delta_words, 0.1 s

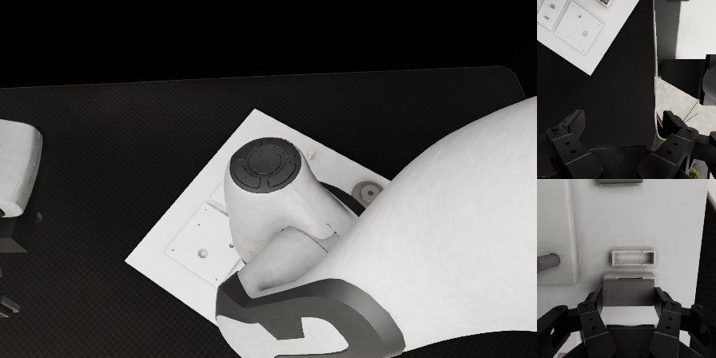R 3 716 240, 2 100 0, -55 1 -83, 55. L -243 449 167, 1 100 0, 2 0 -100, 85. Camera 771, 0 87 50, 100 0 0

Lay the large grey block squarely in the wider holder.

R right 1 down 16 away 6 tipleft 1 close 40
